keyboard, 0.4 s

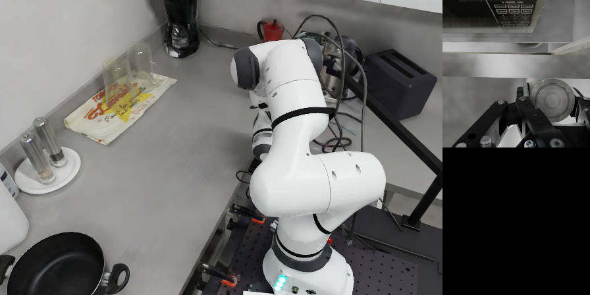R 173 1113 861, -25 96 10, 42 1 91, 41. Camera 984, 0 71 71, 100 0 0

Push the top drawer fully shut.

> z17
